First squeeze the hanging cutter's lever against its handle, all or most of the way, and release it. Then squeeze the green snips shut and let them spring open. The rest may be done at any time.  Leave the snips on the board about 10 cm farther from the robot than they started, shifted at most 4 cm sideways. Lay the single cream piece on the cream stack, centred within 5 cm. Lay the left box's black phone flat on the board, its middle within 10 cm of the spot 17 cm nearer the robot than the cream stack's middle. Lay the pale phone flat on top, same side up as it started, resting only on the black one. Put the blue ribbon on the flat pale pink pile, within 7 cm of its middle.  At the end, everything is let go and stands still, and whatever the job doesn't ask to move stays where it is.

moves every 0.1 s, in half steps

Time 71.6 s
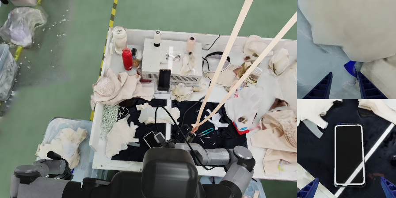C564 R521799325470586541580500560091e603746296 L387852295500600499445501583042e388720269

L497508501
L498510504
L498510504
L496504507
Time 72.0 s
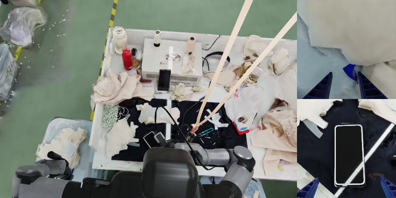C564 R521799325470586541580500560091e603746296 L387854295500600499445501583042e389722269

L492502510
L492502514
L495502509
L498504508
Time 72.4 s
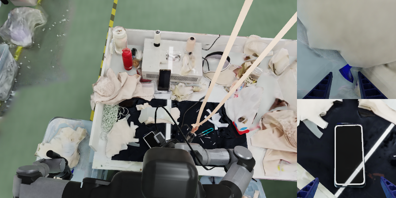C564 R521799325470586541580500560091e603746296 L386855296500600499445501583041e389724269

L499508506
L499508506
L499504506
hold
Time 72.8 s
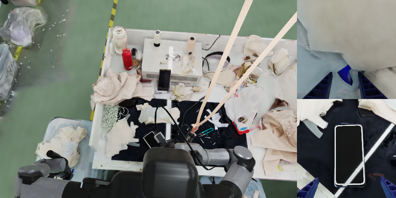C564 R521799325470586541580500560091e603746296 L386856297500600499445501583041e389725269

L500500504
hold
hold
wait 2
L500500500502498501495
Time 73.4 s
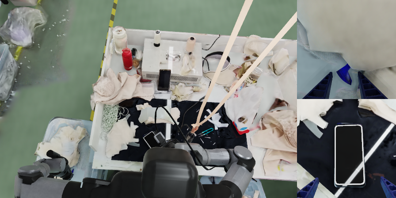C564 R521799325470586541580500560091e603746296 L386856298500600500444500583041e389725269

L500502500500498500495
L502502496500500500494
L498502499500500500494
L501502498500500500494
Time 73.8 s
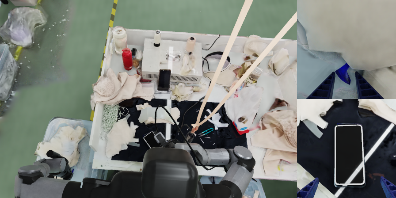C564 R521799325470586541580500560091e603746296 L386856298500600500444500583033e389725269

L499502497500498500494
L499502497500500500495
L499502497500500500495
L501502498500500500507
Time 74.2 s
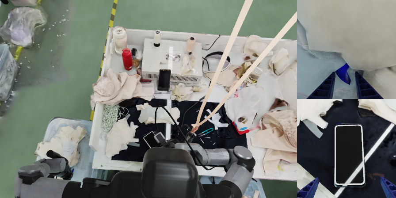C564 R521799325470586541580500560091e603746296 L386856298500600500444500583033e389725269

L501500498
L499498497
L499496497
L500500500
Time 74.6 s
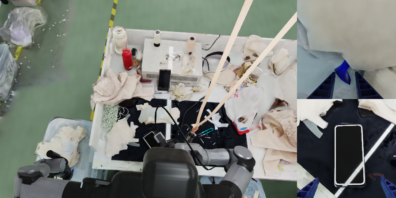C564 R521799325470586541580500560091e603746296 L386856297500600500444500583033e389725269

L500500500
hold
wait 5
L510498503
L519496503
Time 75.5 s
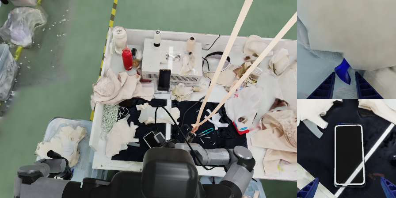C564 R521799325470586541580500560091e603746296 L386855298500600500444500583033e389724270

L533496507
L537496507
L553458506500514500500
L564420501502526501500
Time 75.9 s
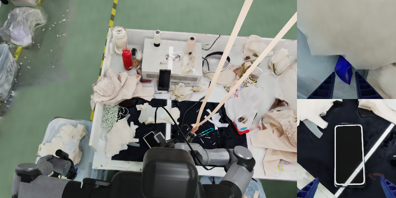C564 R521799325470586541580500560091e603746296 L394849299498600501449499586033e389719271

L573414499503536499500
L576422494501540498500
L573428496502538501500
L570430502502538501500
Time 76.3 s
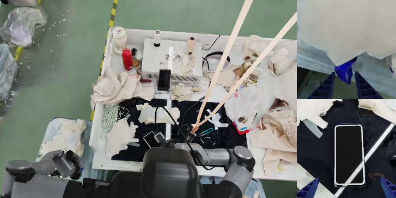C564 R521799325470586541580500560091e603746296 L407834298497600502474497596033e388705271

L572434503503540499500
L567438507503540499500
L568442510503540499500
L567446516503540499500
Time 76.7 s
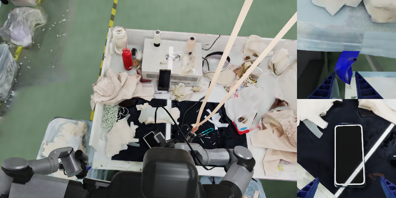C564 R521799325470586541580500560091e603746296 L420821299498600504502496600033e389698272

L567450523503540499500
L566454529501538498500
L564462537501536498500
L561466542502536501500
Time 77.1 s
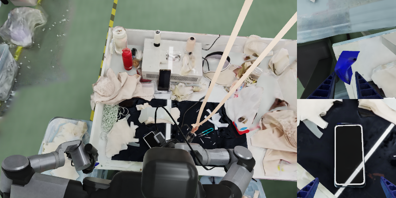C564 R521799325470586541580500560091e603746296 L433813304499600504529497596033e389699275

L542476532502524501500
L542480536501522498500
L544480545500528500500
L539482546502524501500e506548526
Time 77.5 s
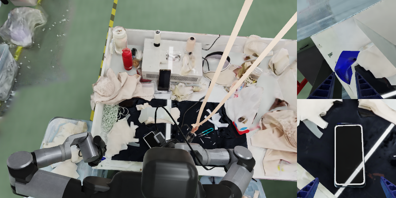C564 R521799325470586541580500560091e603746296 L441809311500600504547497588033e390707280

L535486549502522501500e511554531
L538488555500526500500
L537488557502524501500
L534492559501522503500
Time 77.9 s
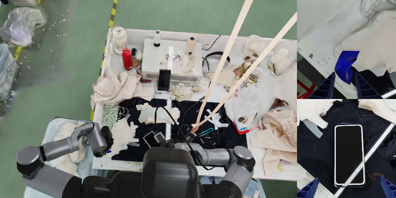C564 R521799325470586541580500560091e603746296 L449807321499600503562498578033e394717288

L536498563499524502500
L534498567499524502500
L532506563497522501500
L531514565498522499500
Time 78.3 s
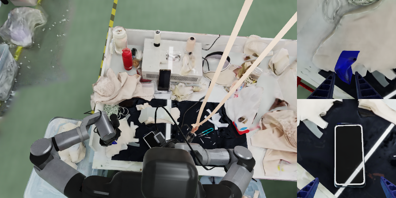C564 R521799325470586541580500560091e603746296 L456807334500600502576499565033e402724298

L528518561497520501500
L518512542497512501500
L510518528500508500500
L506528519500508500500
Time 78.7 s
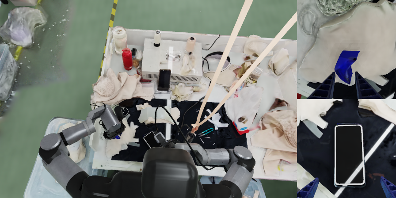C564 R521799325470586541580500560091e603746296 L460811342500600501582499557033e408729304

L508528518497506501500e520526509
L506522515499504502500e519524508
L504518514
L503514511500502500500
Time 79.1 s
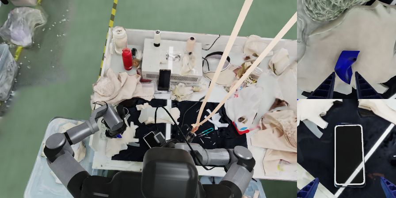C564 R521799325470586541580500560091e603746296 L461815344499600500584500555033e411733306

L502512508
L502510508500502500500
L503510506
L502510508500502500500
